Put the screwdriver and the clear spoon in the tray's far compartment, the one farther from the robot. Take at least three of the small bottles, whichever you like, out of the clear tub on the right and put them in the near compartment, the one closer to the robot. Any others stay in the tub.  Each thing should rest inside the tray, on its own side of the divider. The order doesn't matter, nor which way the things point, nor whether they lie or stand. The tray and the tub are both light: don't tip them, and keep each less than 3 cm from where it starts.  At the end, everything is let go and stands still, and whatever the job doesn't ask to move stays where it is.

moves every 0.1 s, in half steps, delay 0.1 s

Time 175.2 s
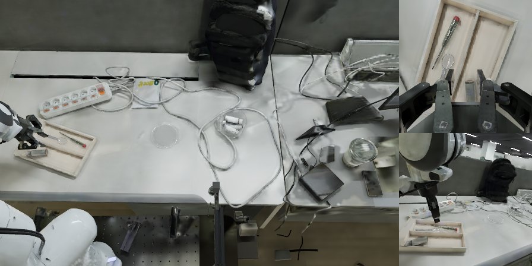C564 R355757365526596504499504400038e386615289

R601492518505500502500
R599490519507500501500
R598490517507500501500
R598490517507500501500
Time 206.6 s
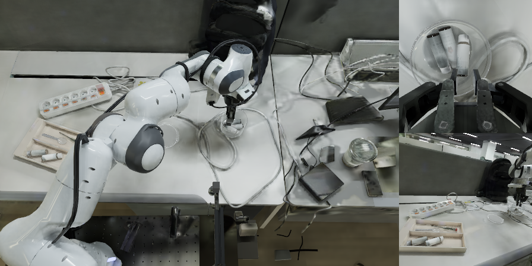C564 R536765391496597475489474404026e458667324

R521530498
R517522498
R509512500
R502500504
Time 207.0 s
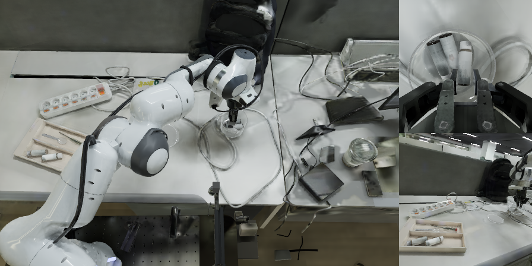C564 R539769390495597477488476404026e461670324

R497494504
R496492502
R498494496
R496498493
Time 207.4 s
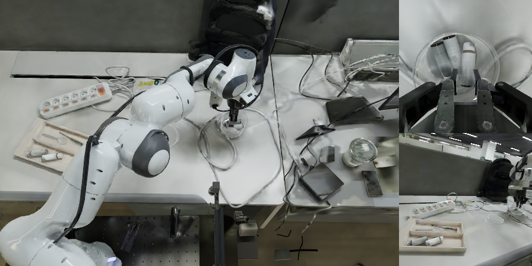C564 R539769391496597477488477403026e461671323

R496498493
R495498494
R495498494
R495498494
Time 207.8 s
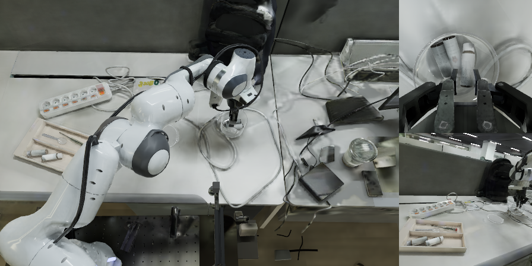C564 R539769391497597477487476404026e461671324

R496498493
R496498493
R496498493
R496498493
R497496495
R498496496
R499494498
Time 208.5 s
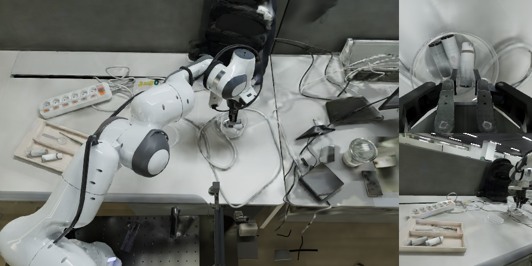C564 R539770391496597476487476404026e461671324

R499494498
R499496498
hold
hold
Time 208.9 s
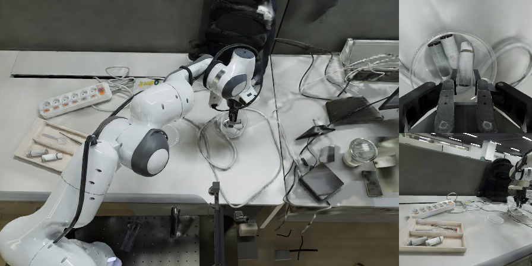C564 R539769390496597476487476404026e461670324

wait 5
R504508504502502499500
R510514506501504497500
R513522507503504496500
R514528506503506496500
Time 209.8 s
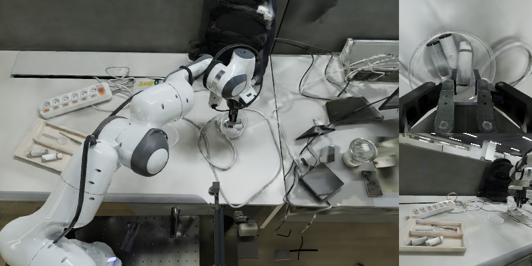C564 R538769390496597476487475404026e461670324

R513528507
R513530509
R514532511
R517532512
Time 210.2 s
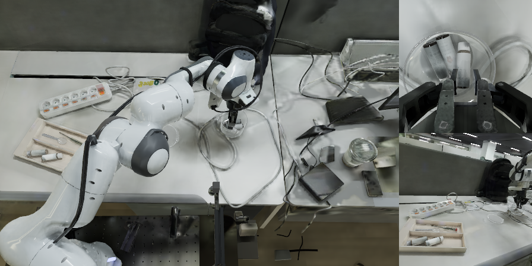C564 R538771389496597475485474404026e461671324

R514532511
R513532509505502497500
R513528509505502497500
R512524510505502497500
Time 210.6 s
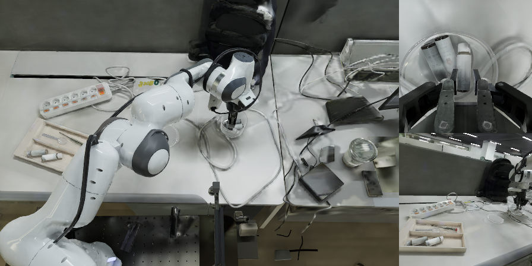C564 R538773389496597474485474405026e461672324

R512520510505502497500
R512518510505502497500
R512516510505502497500
R512516510505502497500
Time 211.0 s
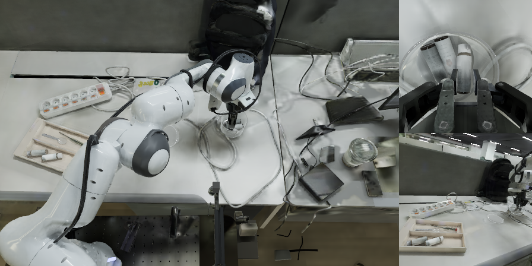C564 R538774389496597474485474405026e461672324

R509514509
R506512508
R505506506
R504502507
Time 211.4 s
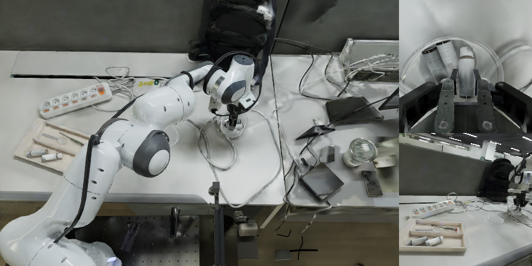C564 R539776389497597476484476404026e461673324

R502498508
R501498506
R501498506
hold
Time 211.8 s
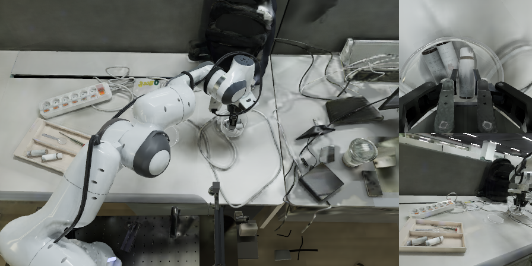C564 R540776390497597477484476404026e461673324

hold
hold
hold
hold
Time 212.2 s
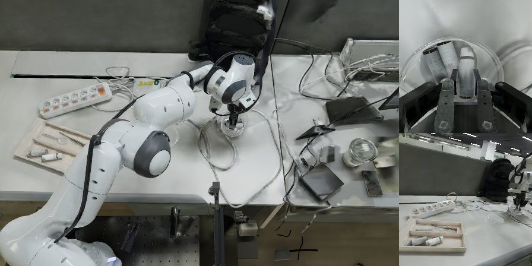C564 R540776390497597477484477404026e461674324

hold
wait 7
R497498499499500503485
R497498499499500503485
R499500498500500500488
